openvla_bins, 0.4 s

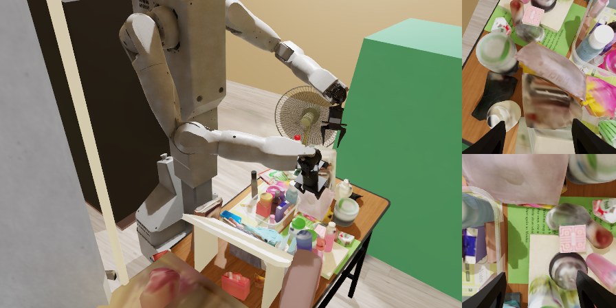R 312 155 1469, 18 66 73, 78 35 -51, 59. L 424 -42 1608, -16 99 4, -96 -16 23, 57. Base. Camera 1165, 0 -83 -57

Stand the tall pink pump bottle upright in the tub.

128 128 128 128 128 128 170 128 128 128 128 128 128 163 140 138 123
